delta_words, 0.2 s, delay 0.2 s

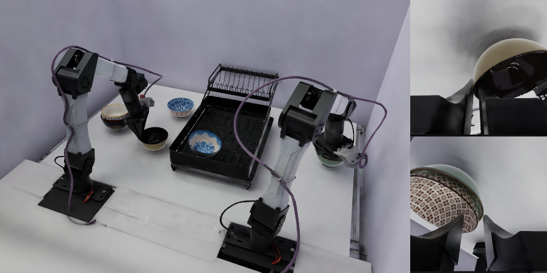R 424 739 897, 21 97 12, -84 24 -49, 30. L -250 770 1030, 24 97 -5, 95 -25 -17, 6. Camera 820, 0 60 80, 100 0 0

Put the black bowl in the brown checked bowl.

R left 45 up 54 near 1 tipnear 3 ccw 10 tipleft 1 open 1 L right 8 up 66 near 12 tipnear 2 ccw 4 tipleft 3 close 6
